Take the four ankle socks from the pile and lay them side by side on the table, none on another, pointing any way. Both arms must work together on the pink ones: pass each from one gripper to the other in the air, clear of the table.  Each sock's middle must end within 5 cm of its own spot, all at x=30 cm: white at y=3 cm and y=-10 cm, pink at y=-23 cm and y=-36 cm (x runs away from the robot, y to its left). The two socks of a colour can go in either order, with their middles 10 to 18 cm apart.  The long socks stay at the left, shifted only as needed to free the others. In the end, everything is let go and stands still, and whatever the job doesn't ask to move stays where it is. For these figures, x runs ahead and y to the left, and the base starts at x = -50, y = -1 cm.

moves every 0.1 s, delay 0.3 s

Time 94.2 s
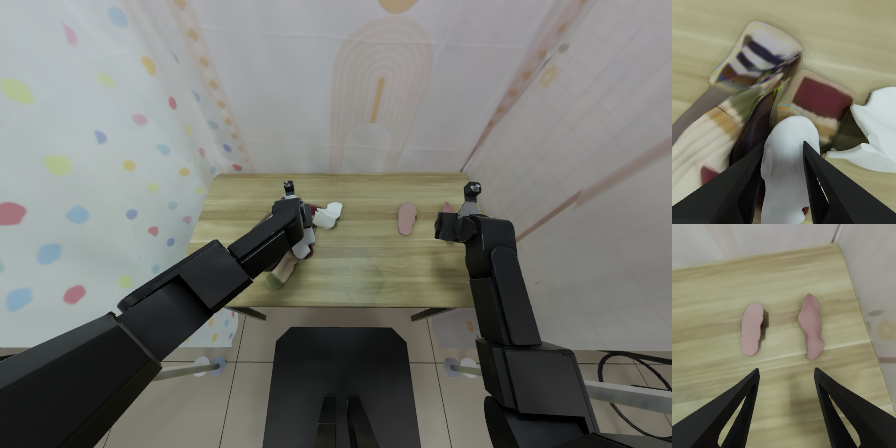C560 R576626321509583555599499485061e582603218 L468648337494593536598500517042e423589266

L509448478509507500500
L518451476509509499500
L521453476509510499500
L529467477507512499500
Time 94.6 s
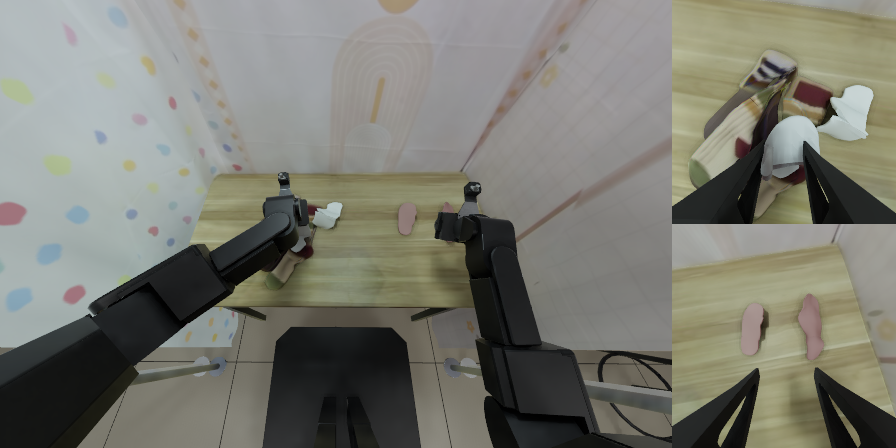C560 R576626321509583555599499485061e582603218 L468633331493589544599501514042e416586265

L533475482507514498500
L528482486506511498500
L531489486504511498500
L536495485503512499500e513502509
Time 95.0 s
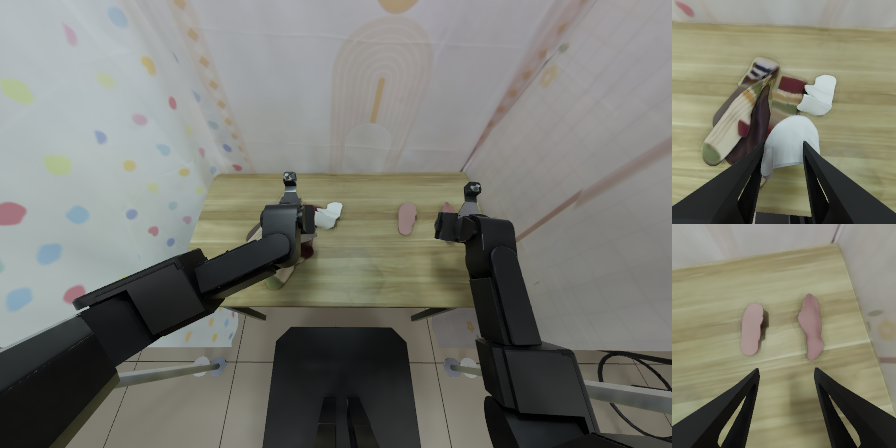C560 R576626321509583555599499485061e582603218 L475621322498586551600501502042e413584265

L542498483503513498500e518504509
L544498485504513497500
L540498488504512497500
L537502487503511498500
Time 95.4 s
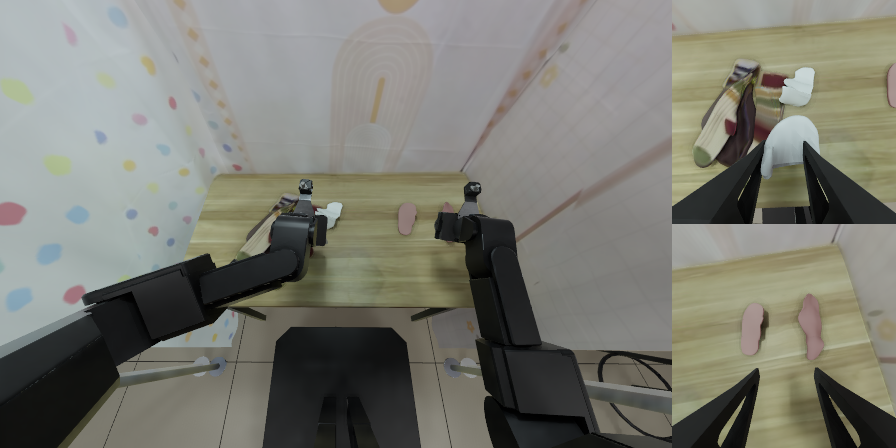C560 R576626321509583555599499485061e582603218 L485620316505584554599502489042e416585266

L525502490502507499500
L520505491501505500500
L517507491500505500500
L519508490500505500500
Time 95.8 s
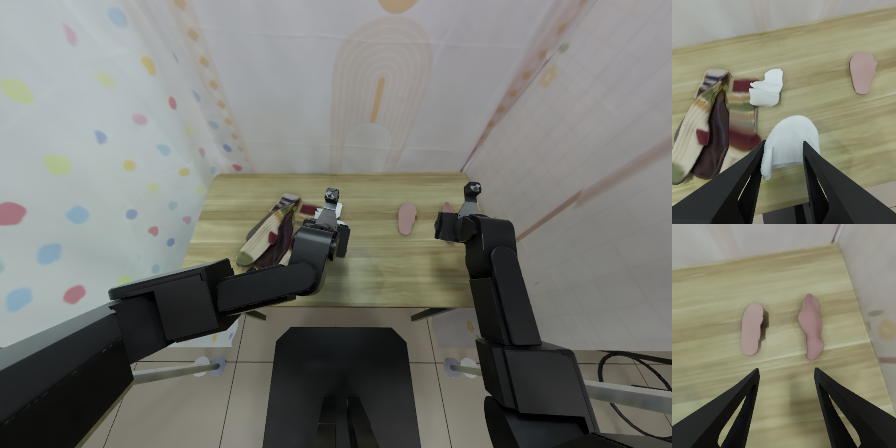C560 R576626321509583555599499485061e582603218 L498620312515581557597500475042e422587268

L516507491500504499500
L514506491500504500500
L511506491499504500500
L509504493499503499500
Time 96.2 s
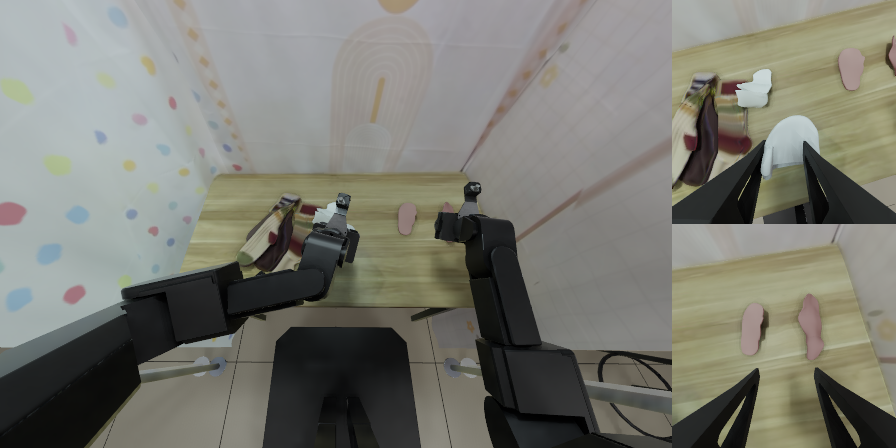C560 R576626321509583555599499485061e582603218 L503621311518580558595500470042e425588268

L509503494499502499500
L510504493499503500500
L512505493500503499500
L510504494
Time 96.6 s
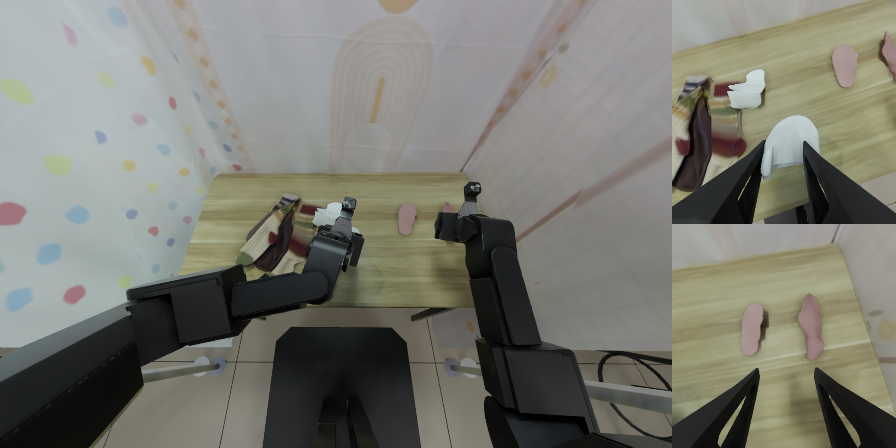C560 R576626321509583555599499485061e582603218 L505623310519580557594501467042e426589268

L507504493
L506502494
L505502494
L506502495
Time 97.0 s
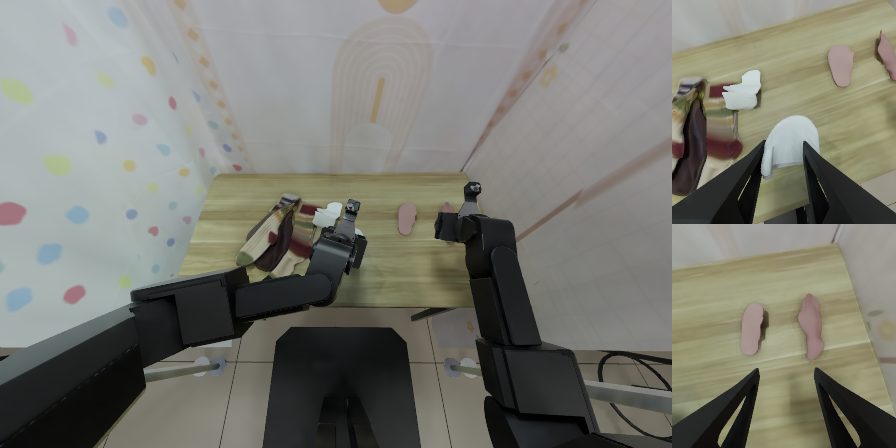C560 R576626321509583555599499485061e582603218 L507623309521579558594501466042e427590267

L505502495
L504502495
L502501497
L501500499
hold
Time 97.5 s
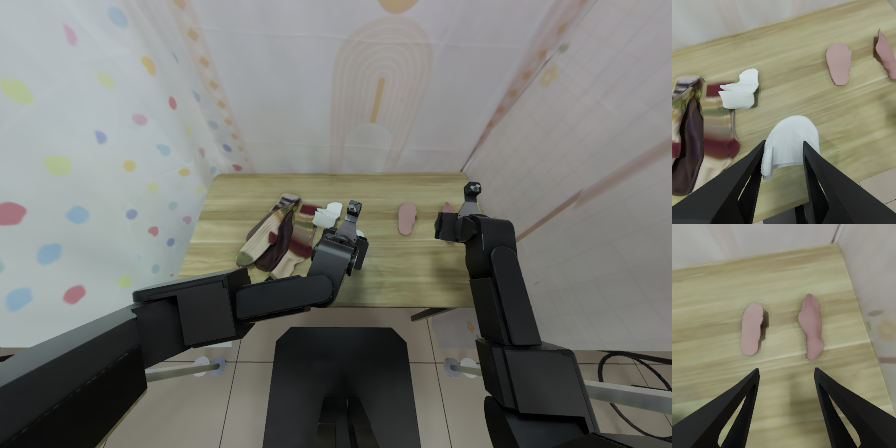C560 R576626321509583555599499485061e582603218 L508624308521579557594500465042e428590267

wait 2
L502501504
L504504508499500501500
L507510519
L509514531498499501500
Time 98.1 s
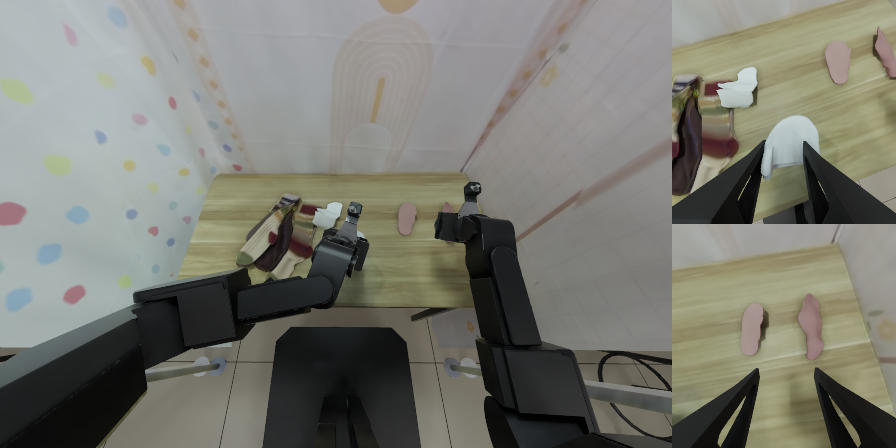C560 R576626321509583555599499485061e582603218 L509624308522579557593500464042e429590267

L507516539498498502500
L506512545500498503500
L505509540501498503500
L505510538500498502500
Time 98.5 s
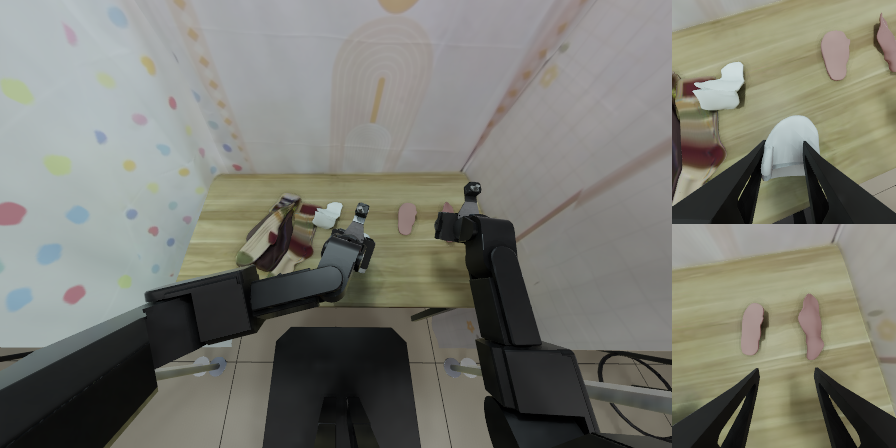C560 R576626321509583555599499485061e582603218 L514631311523583551593498462042e433591268

L506513538499498502500
L504510539500497502500
L505510539500498502500
L506512540499498503500
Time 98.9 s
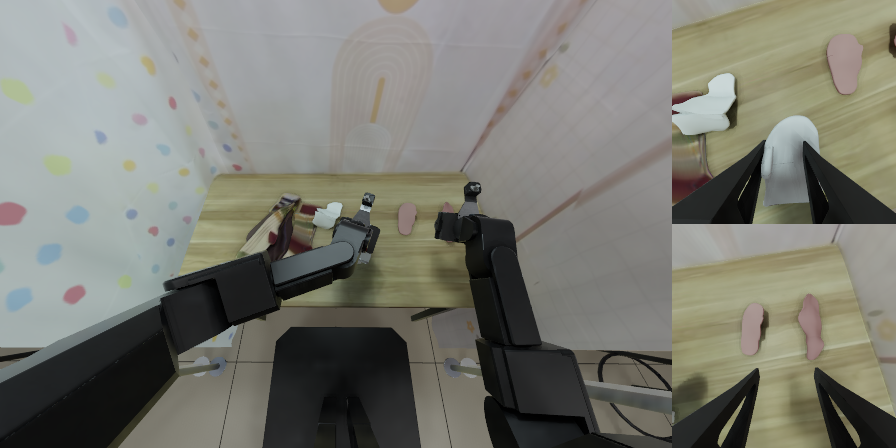C560 R576626321509583555599499485061e582603218 L519637322522584549592498462042e439590272

L504510537499498503500
L504509539500498502500
L503512540499498502500
L501512538499497503500
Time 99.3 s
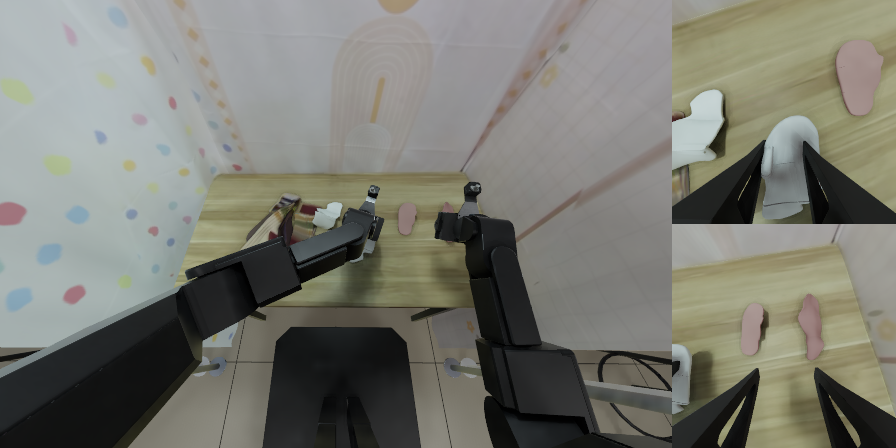C560 R576626321509583555599499485061e582603218 L524644333521586546592498462042e448588277

L502510538499497503500
L504512538498497503500
L499509533499497503500
L493507524499497504500
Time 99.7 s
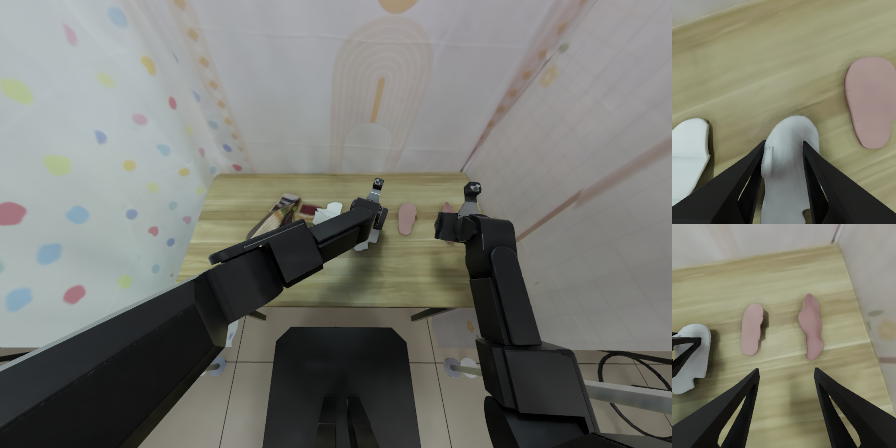C560 R576626321509583555599499485061e582603218 L528649343521587544592498461042e458584282

L487506514499497503522
L484505510500497503522
L485503507500497502515
L488502505
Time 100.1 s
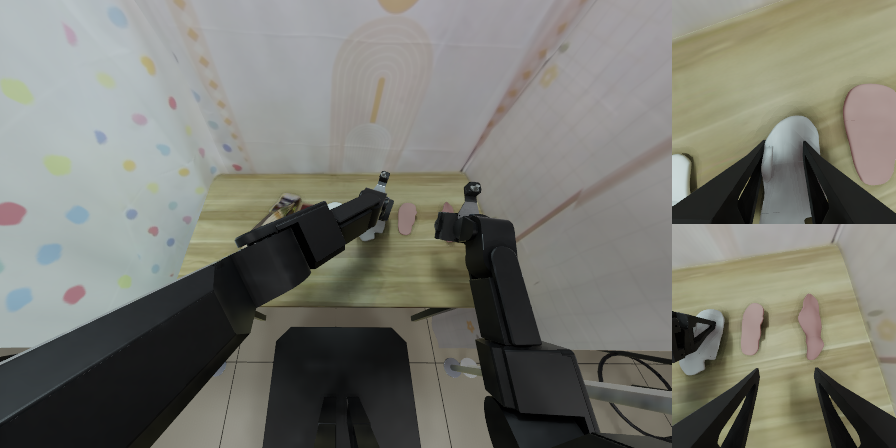C560 R576626321509583555599499485061e582603218 L534652351521588543592497461045e469578287

L488502505
L489502504
L492501504
L492501503
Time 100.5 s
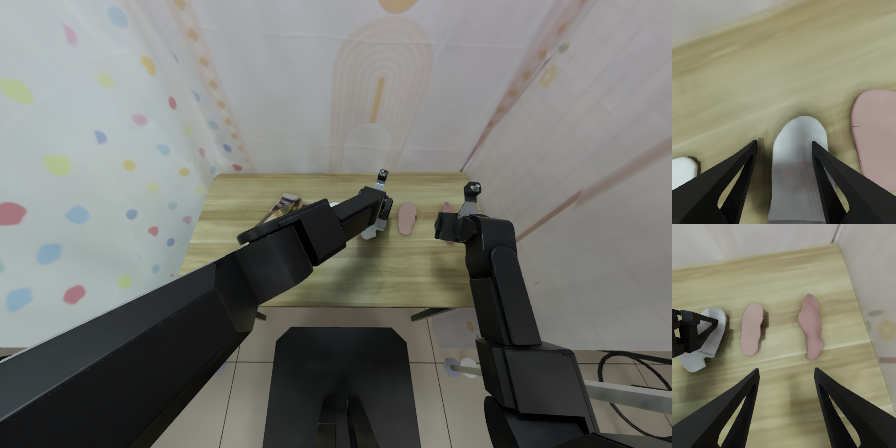C560 R576626321509583555599499485061e582603218 L532652353519588544593498462062e470577288

L493501503
L494488502
L494474502
L493463500503502499500
L497455495506504497500
L497461486508505495517
L492471478509505494517e457509491
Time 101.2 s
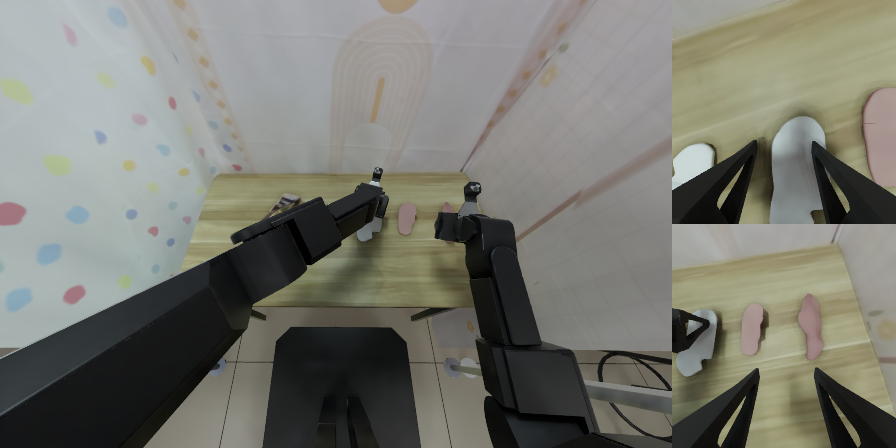C560 R576626321509583555599499485061e582603218 L527649353514590541594500467063e465577288

L485484469507505495510e455511485
L492489476504505497500
L494487478506505496513
L490485477507504496513
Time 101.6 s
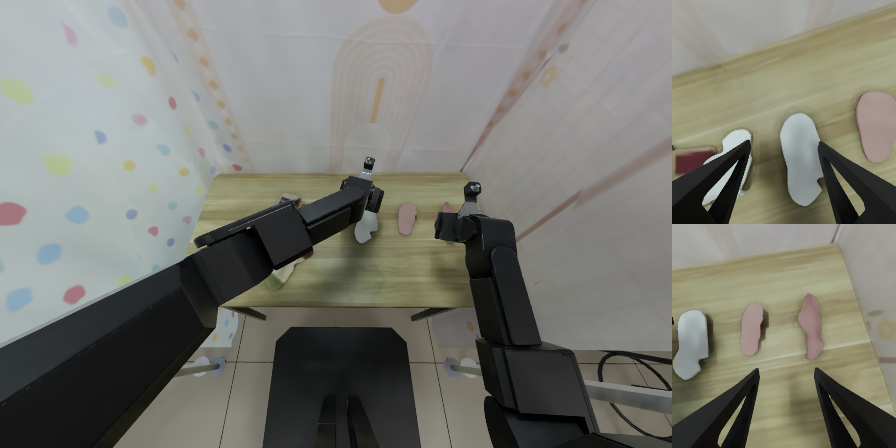C560 R576626321509583555599499485061e582603218 L518638350516586548594501467078e450579287

L480489470506504496508
L485493478505503497500
L488493479506504496500
L487493479507504495500
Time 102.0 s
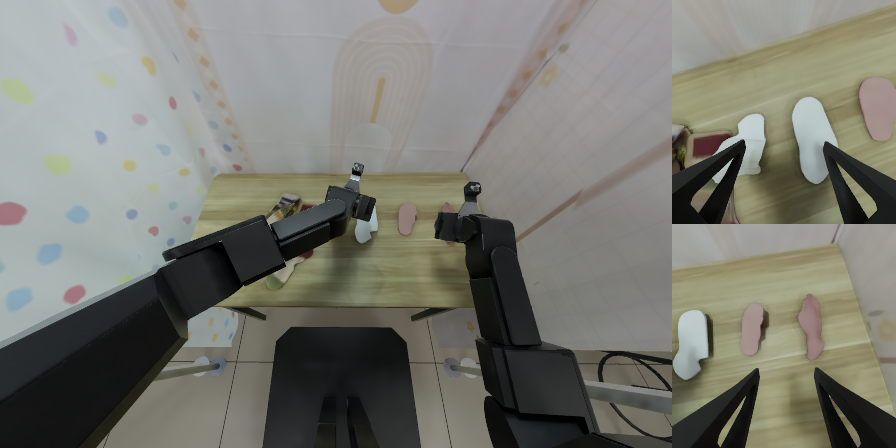C560 R576626321509583555599499485061e582603218 L510635344519583553594501466091e438582282

L477497475506503496500
L481499481504502498500
L490495485504503497500
L497492488505503495500
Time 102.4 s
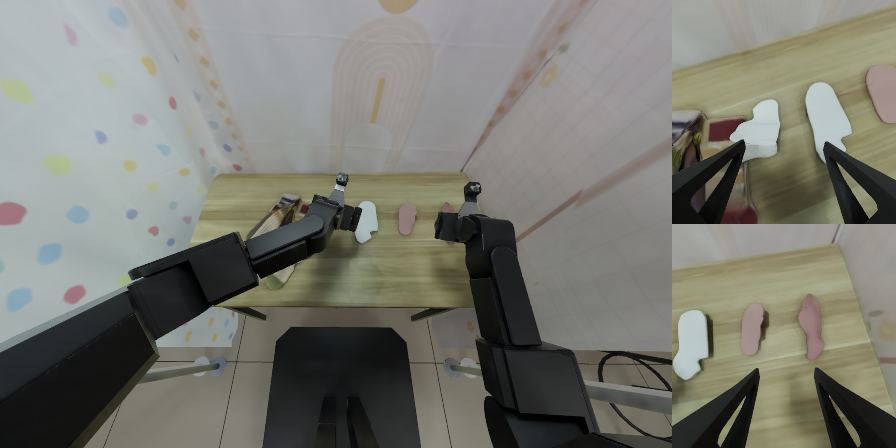C560 R576626321509583555599499485061e582603218 L501636337521579558594501465091e427584275

L492496486504502496500
L492499486503502498500
L497497489503503497500
L501494491503503497500
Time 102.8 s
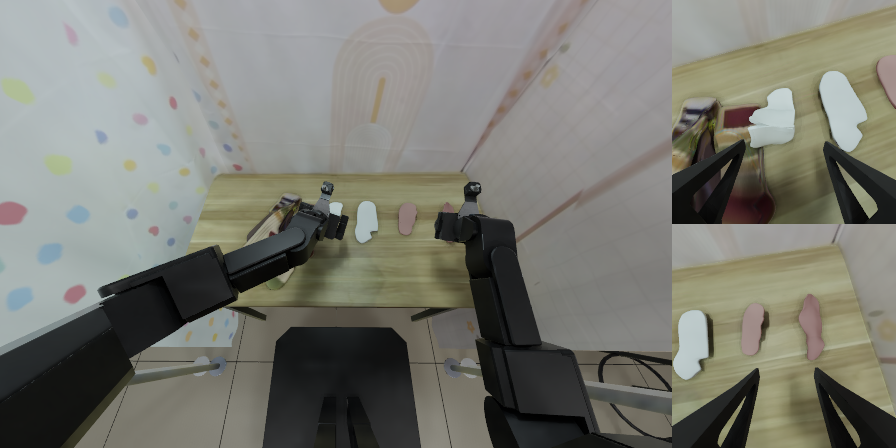C560 R576626321509583555599499485061e582603218 L493637334522576561594501465091e419585269

L500494492502502497500
L501494491502502497500
L501495491502502497500
L501496490502502497500
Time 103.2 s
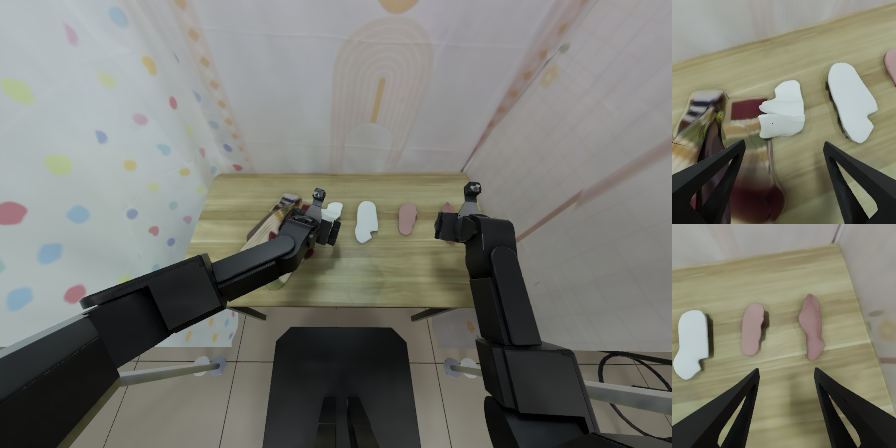C560 R576626321509583555599499485061e582603218 L488639331523574563593501464091e414585265

L503495492501502498500
L506494493501502498500
L509492495501502497500
L509492495501502497500
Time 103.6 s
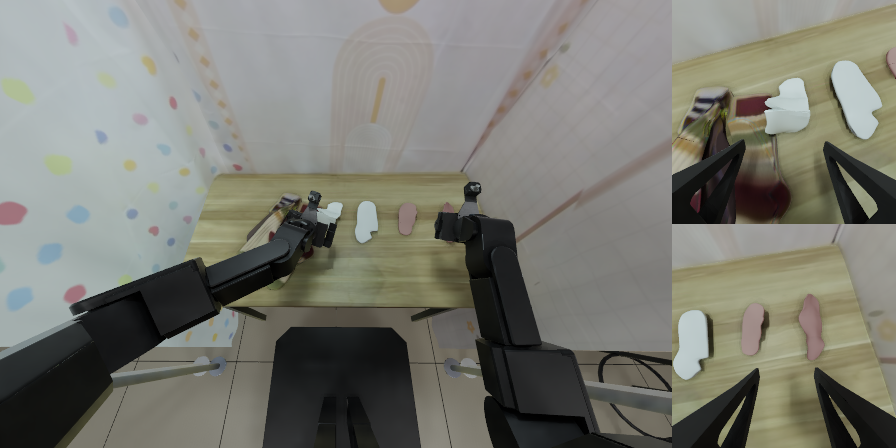C560 R576626321509583555599499485061e582603218 L486639330523573564593502464091e412585263

L509492495501502497500
L509492495501502497500
L506495496
L502498497
hold
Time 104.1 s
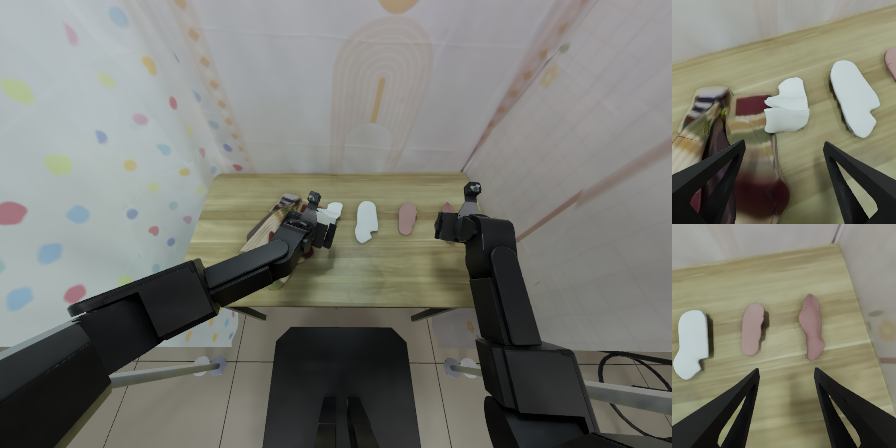C560 R576626321509583555599499485061e582603218 L487639330524573564593501464091e412585263

hold
hold
hold
L502509507503499499500
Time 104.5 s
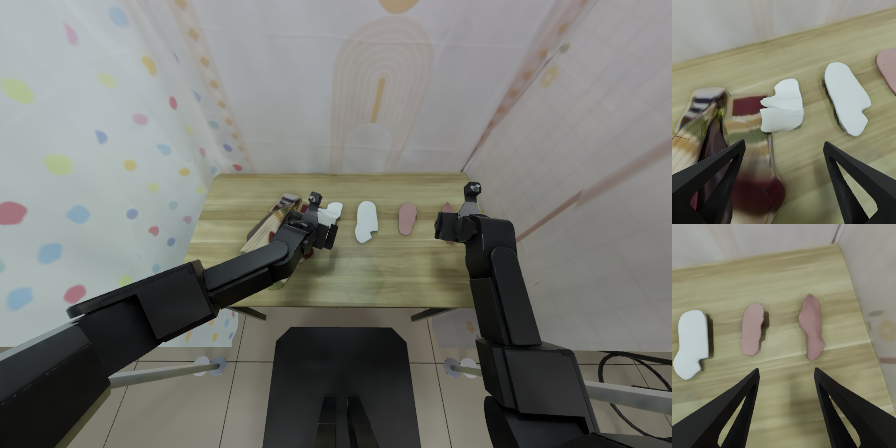C560 R576626321509583555599499485061e582603218 L487638329526572564593500463091e412585262

L504518514507497498500
L501521509503496500500
L506523506500497500500
L509518510503498498500
L507518511502498499500
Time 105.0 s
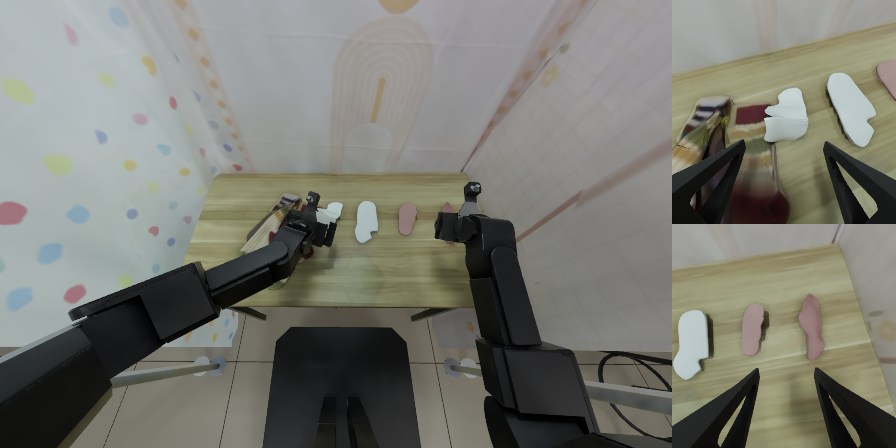C560 R576626321509583555599499485061e582603218 L487639332526566570594501465091e413586261

L506517508
L506514507
L507510509
L506505508
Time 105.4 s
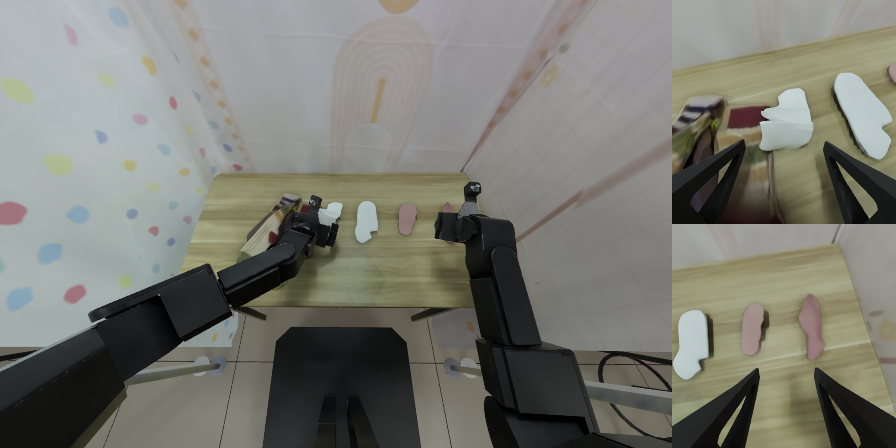C560 R576626321509583555599499485061e582603218 L488645335526563573594500466091e417589261

L506504509
L507504510
L508504511
L508502513
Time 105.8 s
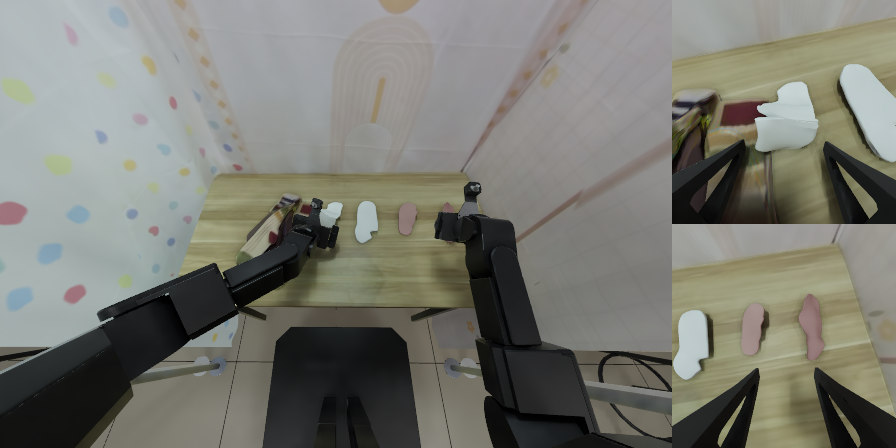C560 R576626321509583555599499485061e582603218 L488649336526564572594500466091e419589261

L507499513
L506497513501499500495
L506496511501499499495
L507495510501500499490
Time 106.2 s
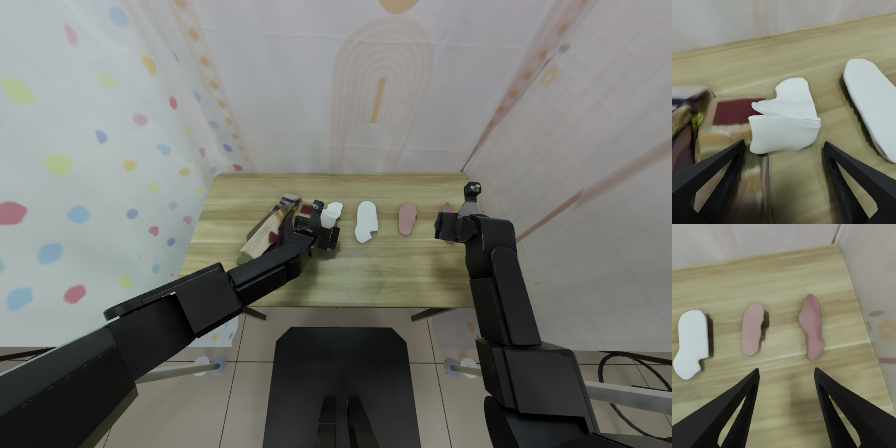C560 R576626321509583555599499485061e582603218 L489651336526565571594500466091e420590262

L507495509501500500490
L506496509501500500490
L506496507501500500490
L502499503501500500490
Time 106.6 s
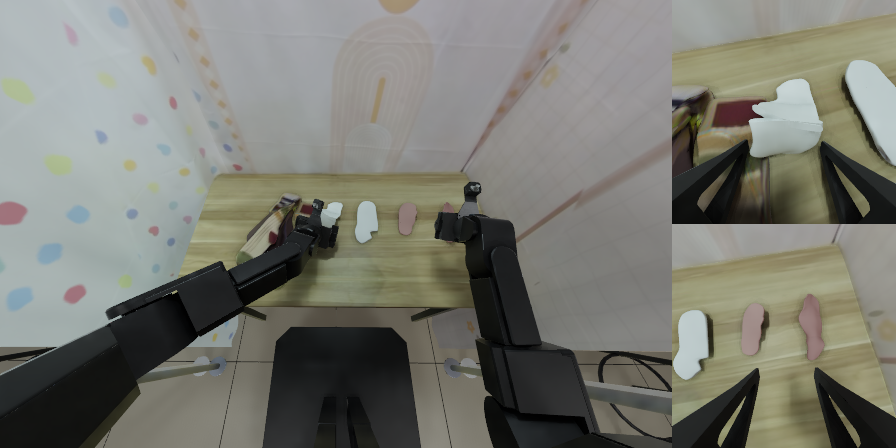C560 R576626321509583555599499485061e582603218 L489652337526565572594499467081e421590262

L501500500500500500490
L500501500500500501490
L501500500500500500495
L500499501500500500495
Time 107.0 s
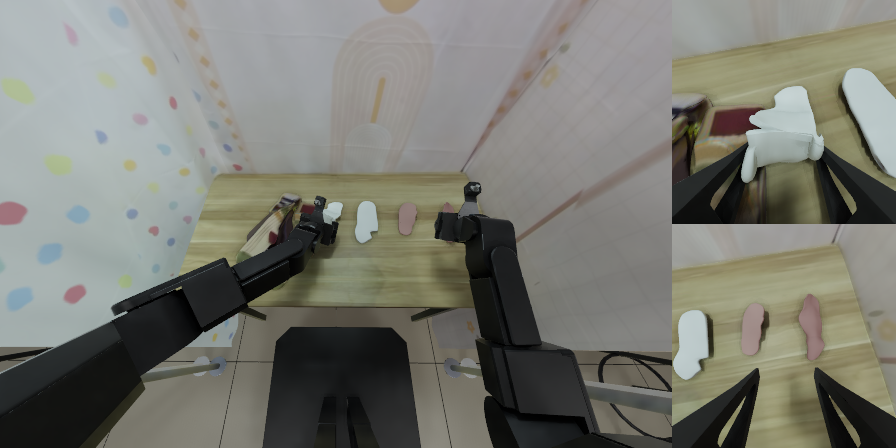C560 R576626321509583555599499485061e582603218 L491650339526564572594499467070e422590264

L500499501500500500495
L500499500500500500505
hold
hold
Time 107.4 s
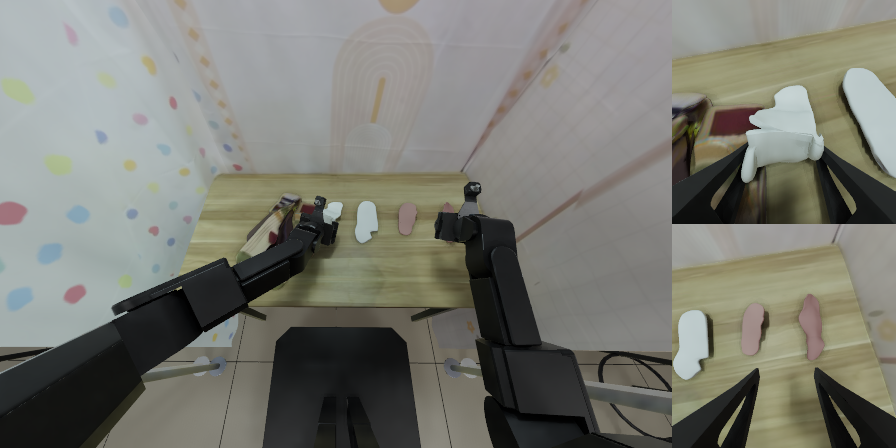C560 R576626321509583555599499485061e582603218 L491650339526564572594499467069e422590264

L501500499499500501500
L501500498497499501500
L503501495493499502500
L506501491489498503500
L507502487486497504500
L511503484484498503500
L513504484483498503500
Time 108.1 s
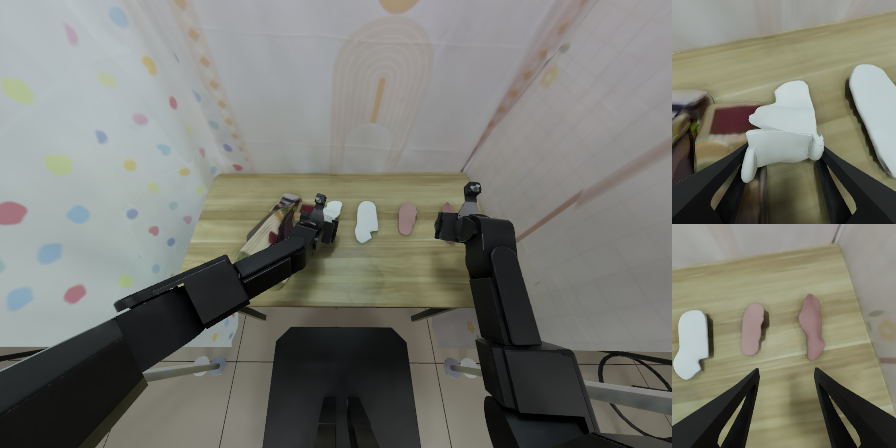C560 R576626321509583555599499485061e582603218 L490651339521570568595500470069e423589265

L512504485483498503500
L511505486483498503500
L508505488483497503500
L504505492486497503500
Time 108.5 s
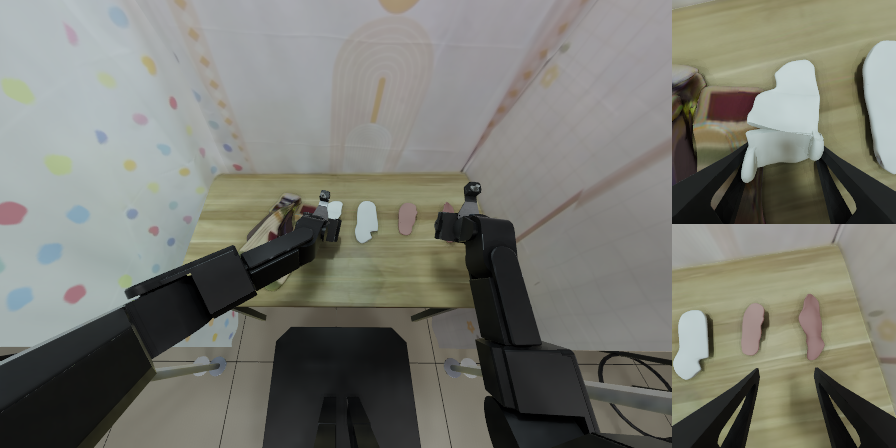C560 R576626321509583555599499485061e582603218 L491652335513585551597500475069e427588270

L502506494487497503500
L501506494490498503500
L500505496494499502500
L499505495497499501520
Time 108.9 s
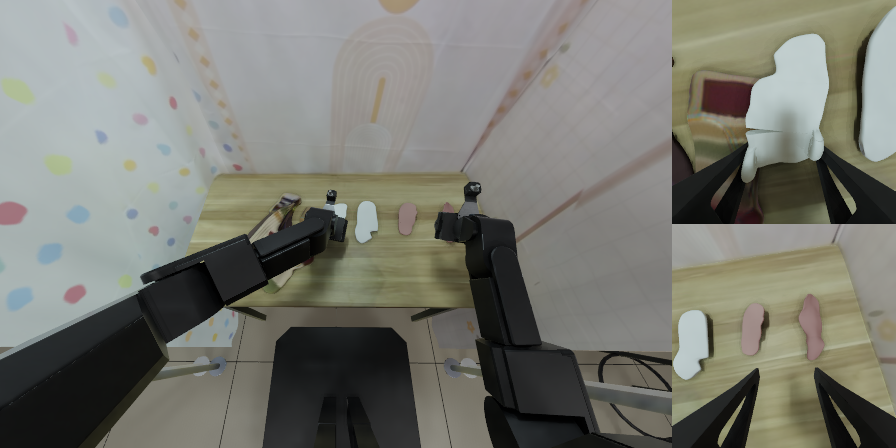C560 R576626321509583555599499485061e582603218 L494653331508595531598499479069e432586275

L499505496498499501520
L499505496498500501514
L497505496
L497505496
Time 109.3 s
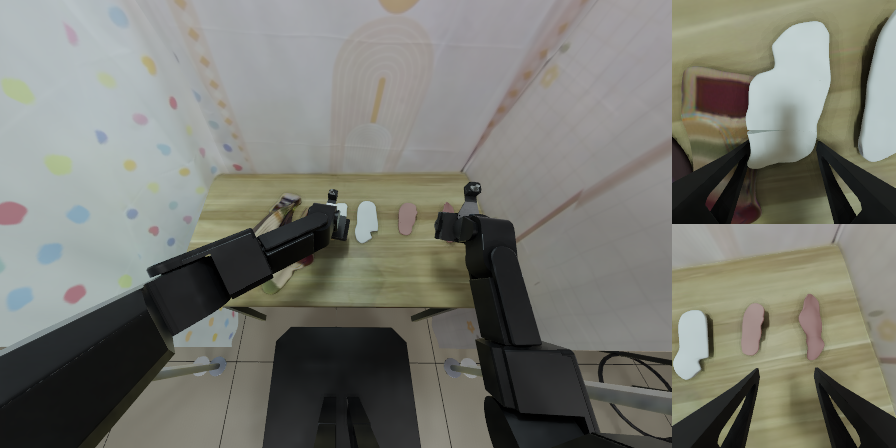C560 R576626321509583555599499485061e582603218 L495654330506596526598499480081e434585277

L497504496
L497504497
L497504497
L497503497
L497502498
L497502499
